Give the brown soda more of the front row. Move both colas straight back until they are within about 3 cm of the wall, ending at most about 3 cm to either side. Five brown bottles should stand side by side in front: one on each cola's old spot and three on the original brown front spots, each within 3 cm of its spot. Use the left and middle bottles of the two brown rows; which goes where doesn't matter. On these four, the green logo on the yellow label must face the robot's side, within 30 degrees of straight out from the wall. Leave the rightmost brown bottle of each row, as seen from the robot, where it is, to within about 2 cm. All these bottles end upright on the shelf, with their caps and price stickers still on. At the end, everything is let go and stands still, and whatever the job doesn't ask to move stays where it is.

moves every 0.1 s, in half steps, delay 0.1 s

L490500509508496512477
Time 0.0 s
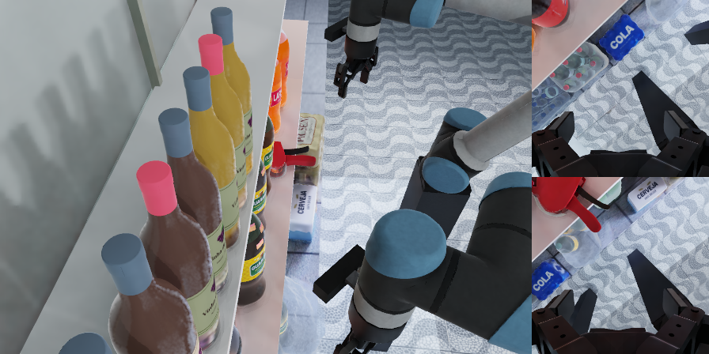C547 R557674487502600501573498569085 L536672313500600499574501568085

L482500518515492526477
L482502518515492526477
L477504525519490532490
L473504528522488537488
L478504523519490532500
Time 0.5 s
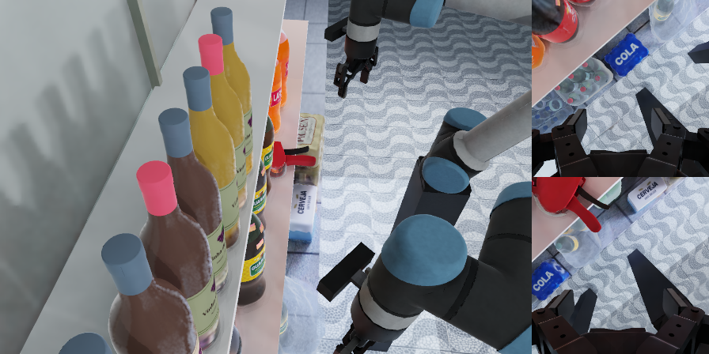C547 R557674487502600501573498569085 L534672316489599506571504570062

L475504524522488535500
L472504525524488538500
L478506521519490532500
L475506524522488535500
L473506528524488538500
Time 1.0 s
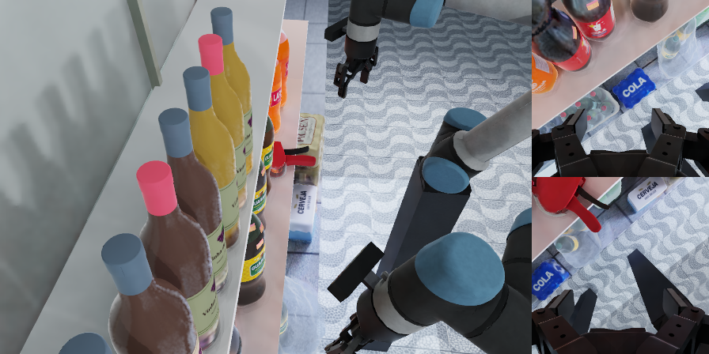C547 R557674487502600501573498569085 L530671319470594516566508575062

L478506523519490532500
L475504524522488535500
L474504526524488538500
L478506521519490532500
L475506524522488535500
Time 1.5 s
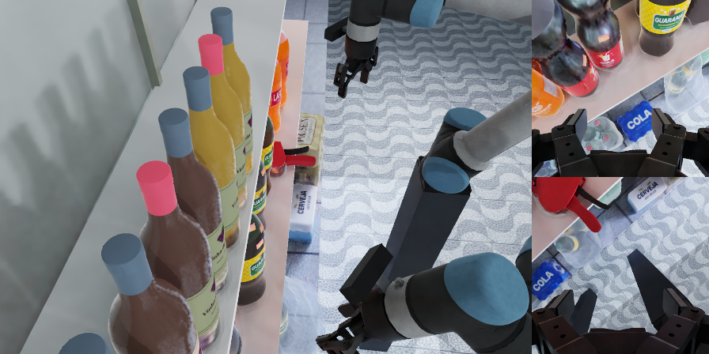C547 R557674487502600501573498569085 L525671323452584524559511580062

L474506526524488538500
L478506521519490532500
L477504525522488535500
L474504526524486538500
L478504521519488532500
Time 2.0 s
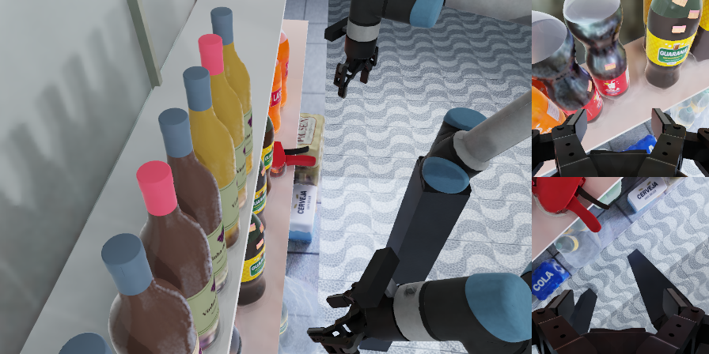C547 R557674487502600501573498569085 L521671327436571529552512584062

L476504523522488535500
L475504524524488538500
L478506521519490532500
L478506521521490532500
L478506521521490532500
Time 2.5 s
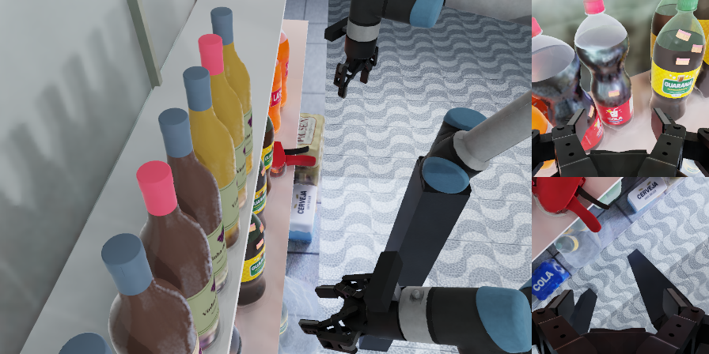C547 R557674487502600501573498569085 L517671331422554532545511589062

L479506520520490530500
L479506520519490532500
L482506518518490529500
L482506518517490528500
L485506516515490526500
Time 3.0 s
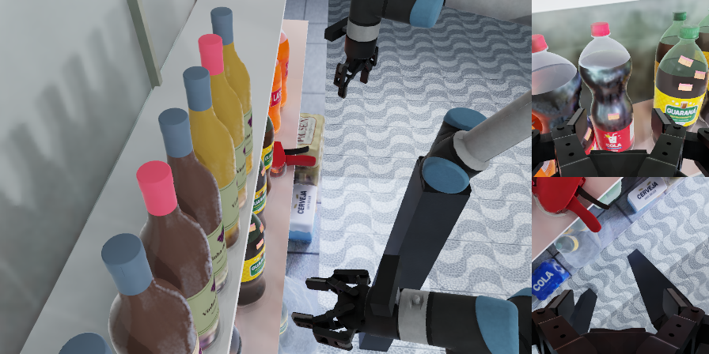C547 R557674487502600501573498569085 L514670335413536533538508592062

L486506514514492523500
L487506512513492521500
L489506511511494520500
L489506511510494517500
L490506509508494516500
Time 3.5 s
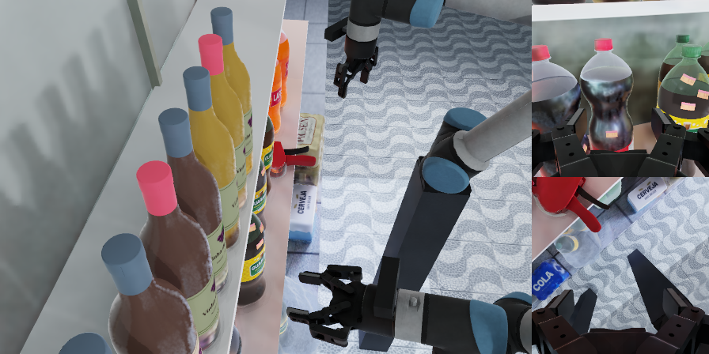C547 R557674487502600501573498569085 L511670337408522532533505594062

L491506507507494514500
L493506506505496513500
L493506506506496511500
L496506505504496510500
L496506505505498509500
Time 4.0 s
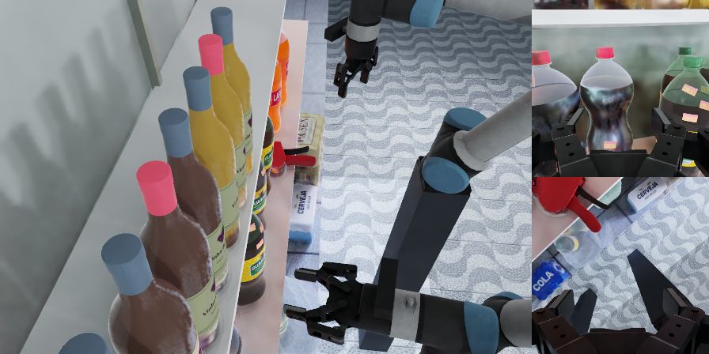C547 R557674487502600501573498569085 L510670339405513530531503595062

L496506505505498509500
L496504505503498508500
L494504504503498508500
L494502504503496508500
L493502506505496509500
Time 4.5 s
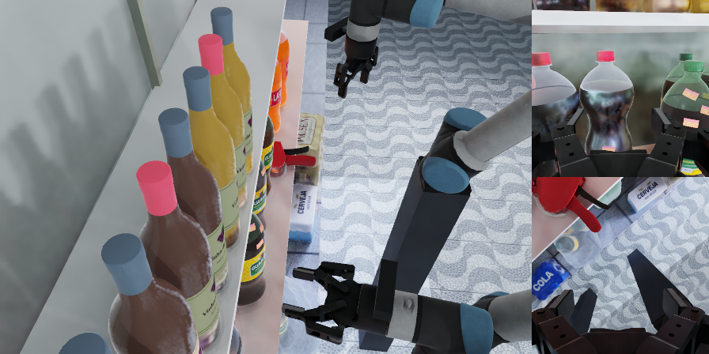C547 R557674487502600501573498569085 L509671339405508529529502596062

L495502507505496509500
L495502507505498509500
L495502507505498509500
L495502507503498508500
L496502505503498508500
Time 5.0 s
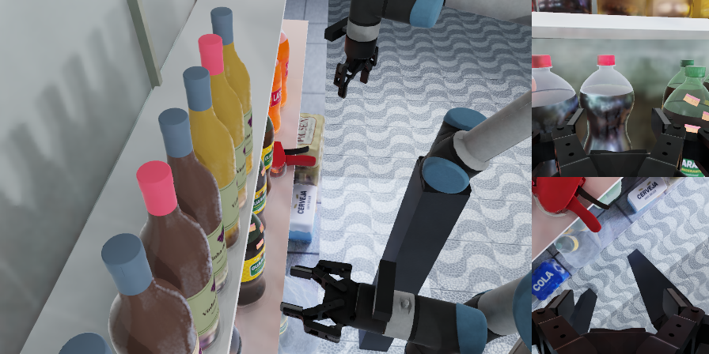C547 R557674487502600501573498569085 L508671340404503527528500596062

L497502503
hold
hold
hold
hold
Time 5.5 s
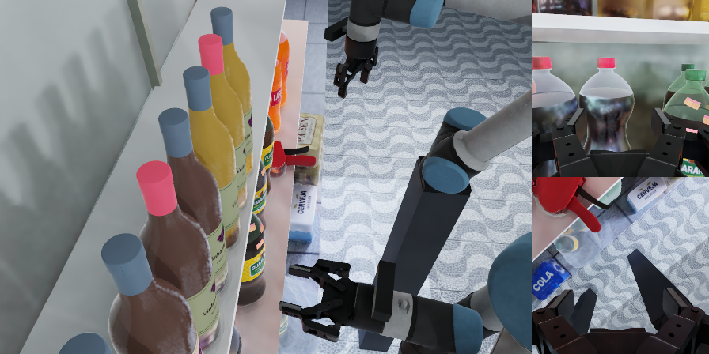C547 R557674487502600501573498569085 L507671341404500527527500596062

hold
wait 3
L494494504499498502500
L475478514503494510500
L450460523504488521500
L421444530506480533500
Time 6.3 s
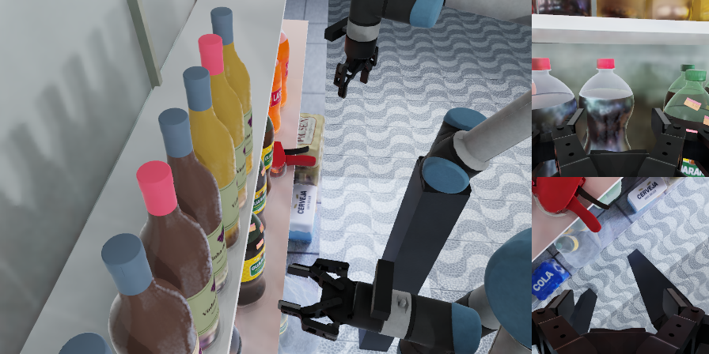C547 R557674487502600501573498569085 L506670342403498526526500597062

L400436528508472544500
L386440520507466551500
L387452508507462551500
L398466497505462545500
L419480491505468536500
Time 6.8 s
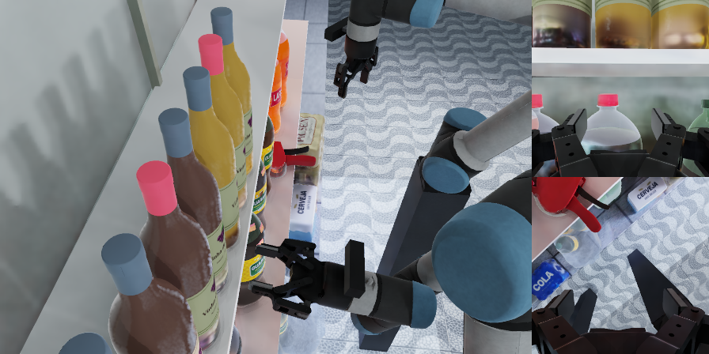C547 R557674487502600501573498569085 L492661346404477512512501599062

L446492489504478523500
L467498491501486513500
L483500493501494507500
L491500494
L495500496
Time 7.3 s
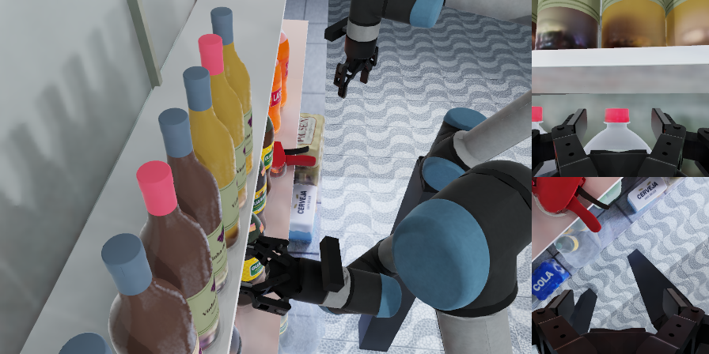C547 R557674487502600501573498569085 L484659345406465501501500600062

L497500497
hold
hold
hold
hold
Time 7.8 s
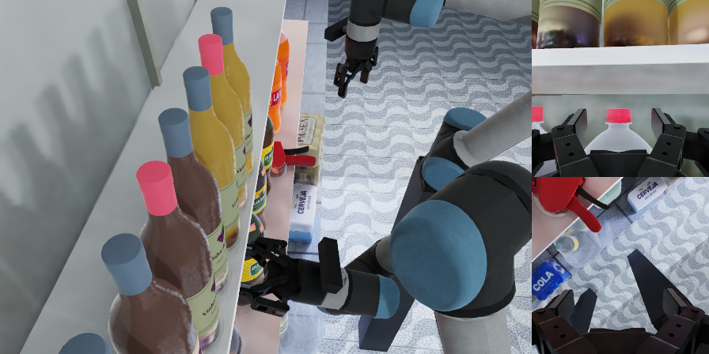C547 R557674487502600501573498569085 L484659345407464501501500600062

hold
L475498503
L424496501
L397496499
L408498499
L432498498
L461500499
L481500499
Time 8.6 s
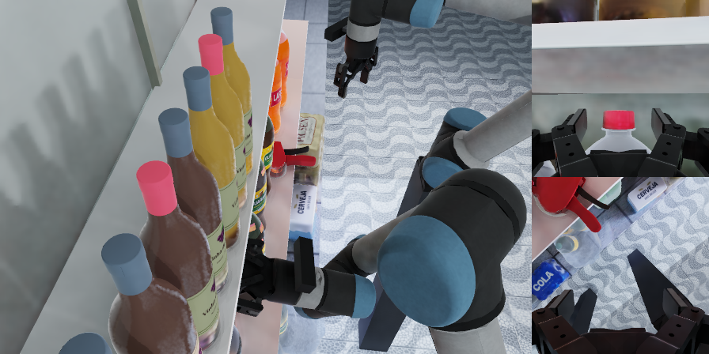C547 R557674487502600501573498569085 L473659345407464501501500600062

L491500501
L496500500
hold
hold
hold
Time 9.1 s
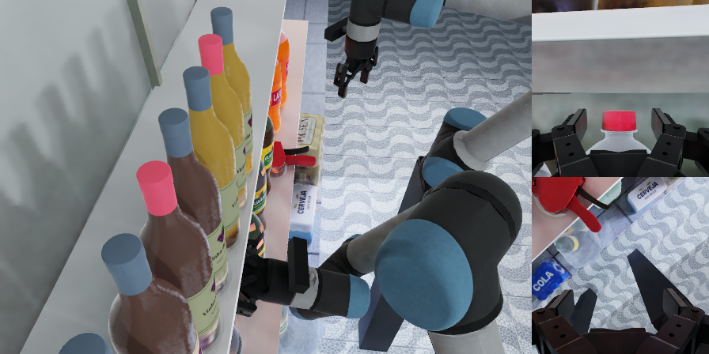C547 R557674487502600501573498569085 L471659344407464501501500600062

hold
hold
L502500501500498500460
L500500500500498500460
L500500500500500500460
hold
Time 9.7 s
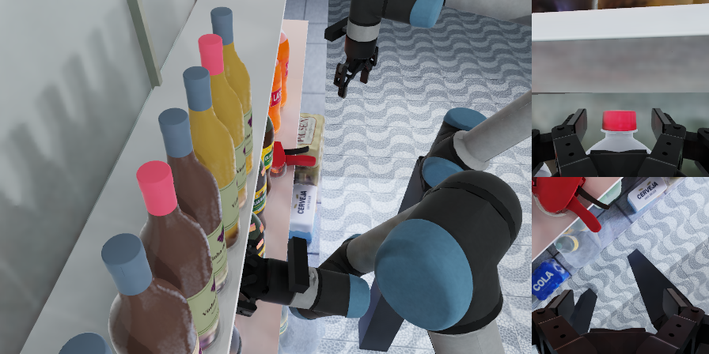C547 R557674487502600501573498569085 L471659344407464501501500600056

L500500500500500500460
L500500500500500500465
L500494500500500500470
L500486500500500500470
L500486500500500500470
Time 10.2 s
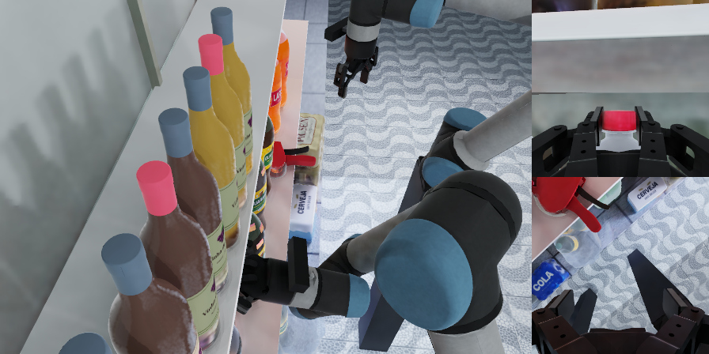C547 R557674487502600501573498569085 L471659344406465501501500600030

L500486500
L501488498
L501488498
L503488499
L503490499
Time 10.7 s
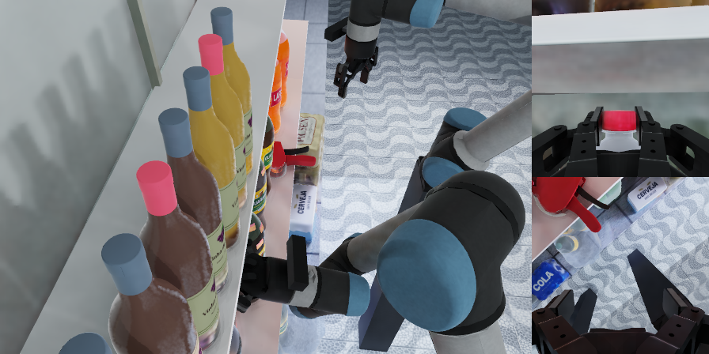C547 R557674487502600501573498569085 L470658345406465501501501600030

L503494499
hold
hold
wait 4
L488502504
L475502507500502500490
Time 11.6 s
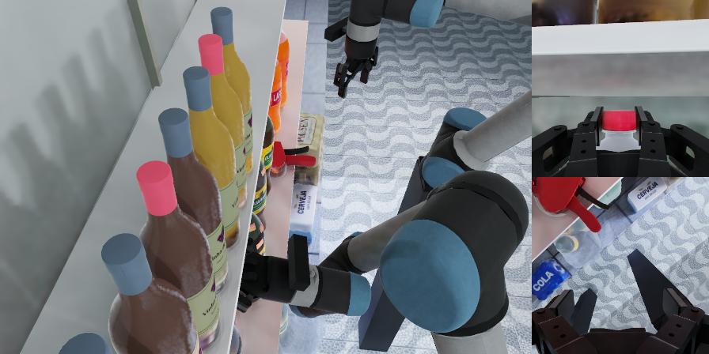C547 R557674487502600501573498569085 L471657344407464501501500600030

L464502509498504499490
L457502511
L452504511498506499490
L451504510
L451504510500506500490
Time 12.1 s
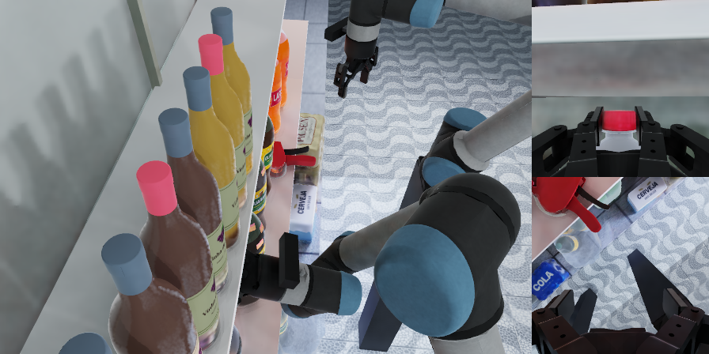C547 R557674487502600501573498569085 L466657346407464503503500600030

L451504510
L451504510501506498490
L449504509
L451504510501506498490
L451504508
